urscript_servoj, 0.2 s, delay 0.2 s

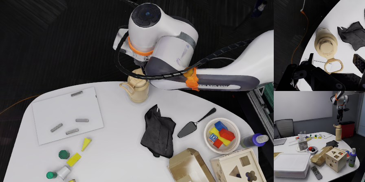R joints -16 23 -24 -91 11 113 -49, 542 -390 311, 0 0 -100, -11 99 0, 87. Camera 685 -73 1189, -10 -27 -96, -93 36 0
servoj([-0.2712, 0.4008, -0.4223, -1.5923, 0.1922, 1.9678, -0.8614])
rq_move(0)

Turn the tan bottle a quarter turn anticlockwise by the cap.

servoj([-0.2740, 0.4453, -0.4160, -1.5828, 0.2102, 2.0005, -0.8637])
